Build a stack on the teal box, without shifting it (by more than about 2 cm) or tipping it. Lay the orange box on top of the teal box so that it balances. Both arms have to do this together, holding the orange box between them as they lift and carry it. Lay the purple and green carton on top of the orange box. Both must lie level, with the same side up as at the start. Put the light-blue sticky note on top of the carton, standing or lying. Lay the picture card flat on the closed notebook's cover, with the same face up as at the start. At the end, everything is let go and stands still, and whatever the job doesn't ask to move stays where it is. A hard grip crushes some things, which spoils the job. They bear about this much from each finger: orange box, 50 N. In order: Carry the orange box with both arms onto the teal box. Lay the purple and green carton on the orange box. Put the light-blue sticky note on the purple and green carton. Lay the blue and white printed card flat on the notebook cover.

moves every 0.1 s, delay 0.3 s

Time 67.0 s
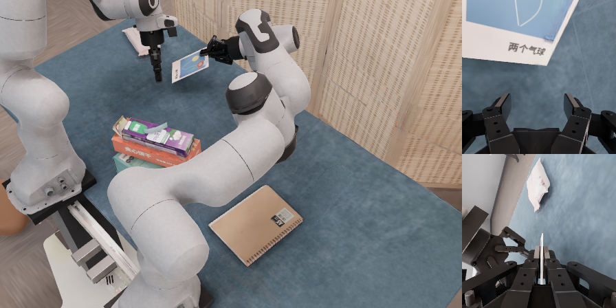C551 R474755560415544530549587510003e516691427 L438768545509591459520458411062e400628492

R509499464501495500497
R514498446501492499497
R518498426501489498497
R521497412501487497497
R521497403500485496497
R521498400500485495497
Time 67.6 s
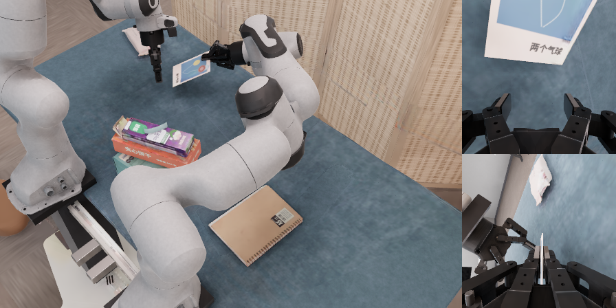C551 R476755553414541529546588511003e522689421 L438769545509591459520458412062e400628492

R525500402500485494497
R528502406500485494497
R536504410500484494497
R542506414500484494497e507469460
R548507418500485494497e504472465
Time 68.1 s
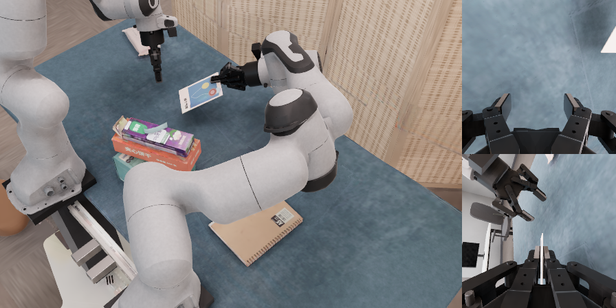C551 R485752522409539518542589519003e535680401 L438769545509591459520458412062e400628492

R552509419499485493497
R551510418499485492497
R548509417499485493497
R539509414499485493497
R531509411498485494497
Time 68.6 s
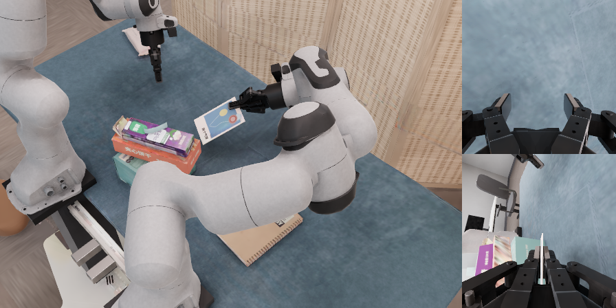C551 R498751496408538505538589526003e540673386 L438769545509591459520458412062e400628492

R524509407498485494497
R519509404498485494497
R518508402498485494497
R519507400498485494497
R519509406498486494497
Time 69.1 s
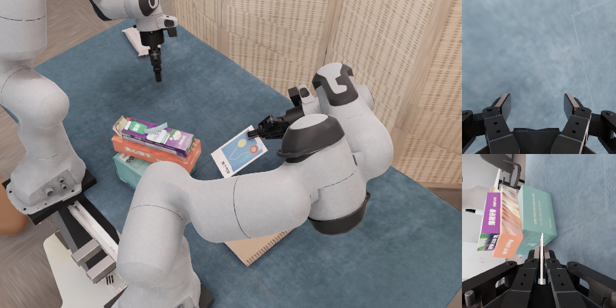C551 R512751468408539492535588532003e540668373 L438769545509591459520458412062e400628492

R520511412498486494497
R517517430498489495497
R514521446498490495497e491484497
R511523465497493495497e496491505
R509523477497494495497
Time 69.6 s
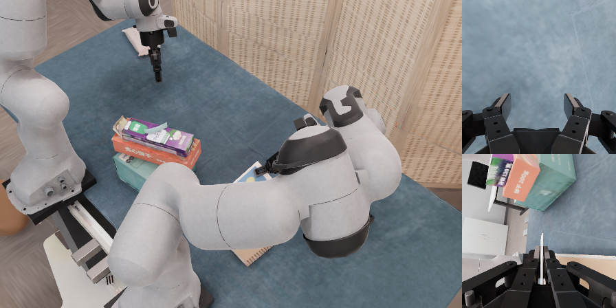C551 R517754434411541479531587538003e537660358 L437769545509591459520458412062e400628492

R510519485498495495497
R510516489498495495497
R511512490498495495497
R511510490498496496497
R512509490498496496497
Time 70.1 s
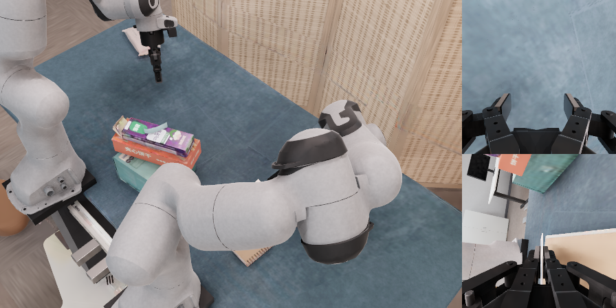C551 R517759426412541476530587539003e537658356 L437769545509591459520458412062e400628492

R512509489498496496497
R512509489498496496497
R511507492499497496497
R510503495499498497497
R508500498
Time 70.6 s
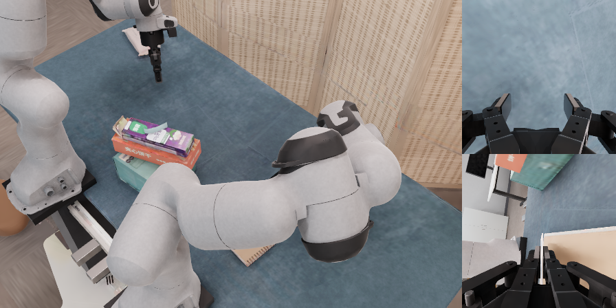C551 R517760425413541474530587539003e537659357 L437769545509591459520458412062e400628492

R506498500
R503498500
hold
R498499498
R498500498
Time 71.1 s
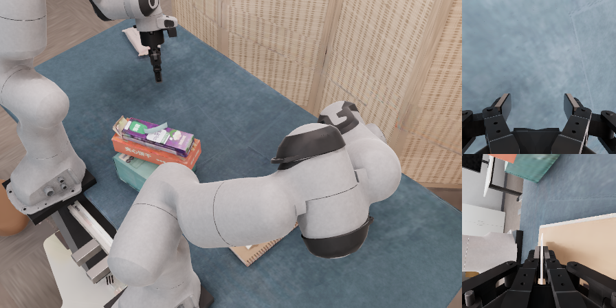C551 R520762423415544472532586539003e536658358 L437769545509591459520458412062e400628492

R498500498
R498500499
hold
R498500501
R498500501
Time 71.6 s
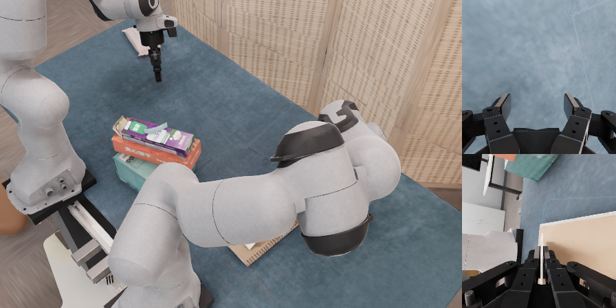C551 R520762423415544472532586539003e536657358 L437769545509591459520458412062e400628492

R498500501
R498500501
R498500501501500501514
R498500501
R498500501501501501517
R498501501500501500507
R499504503501501499517
R501508505503501498514
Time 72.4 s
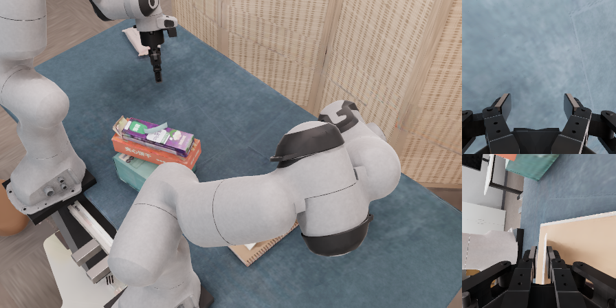C551 R520762423415544471532587539014e536657358 L437769545509591459520458412062e400628492

R505512509504501497527
R508516512505500496519
R512515515504500496513
R516513519503500496500
R520505523502500497500
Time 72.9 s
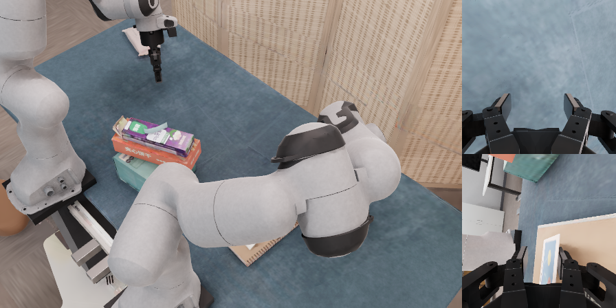C551 R520763424415545473532586540038e537658358 L437768545509591459520458411062e400627492

R523499526
R525479528
R526461529
R522455526
R518455524
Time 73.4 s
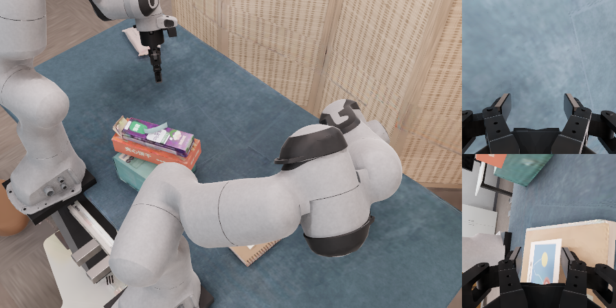C551 R524765429416548475535583543046e538661360 L437768545509591459520458411062e400627492

R511469517
R506480511498502500500
R502489507497502500500
R500492506497502500500
R499492507497503500500
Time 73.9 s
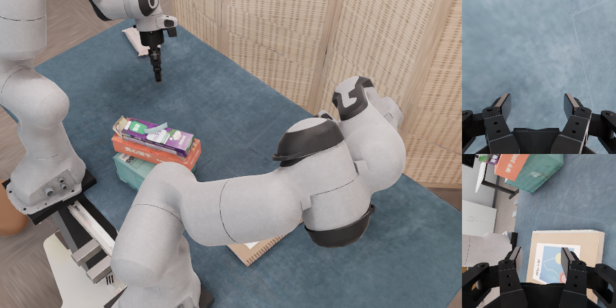C551 R531754436417549474534582546046e538660363 L437768545509591459520458411062e400627492

R499492507497503500500
R500493505498502500500
R502495503
R502497500
R502499499
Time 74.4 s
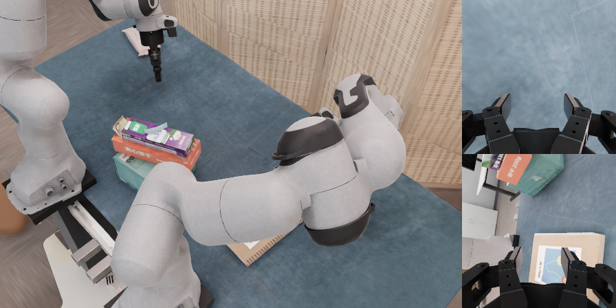C551 R531752437416549475534583545046e538660364 L437768545509591459520458411062e400627492

hold
hold
hold
hold
hold
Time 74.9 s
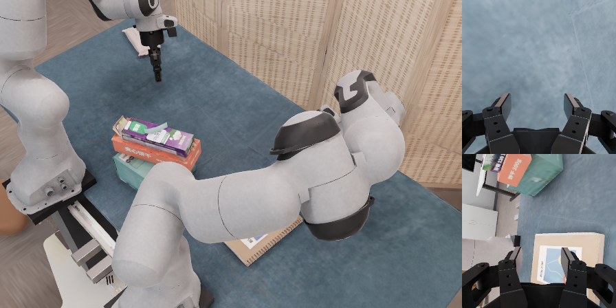C551 R532751438417549474536583543046e537658365 L437768545509591459520458411062e400627492

hold
hold
hold
hold
hold
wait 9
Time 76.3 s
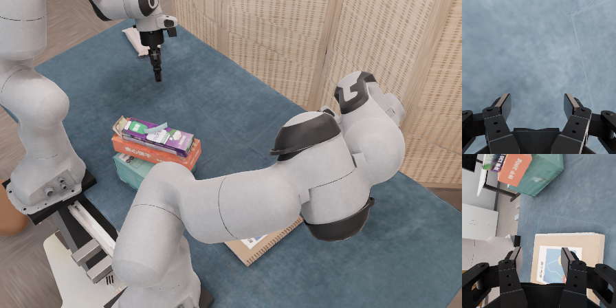C551 R531751438416549475535583544046e537658365 L437768545509591459520458411062e400627492

done
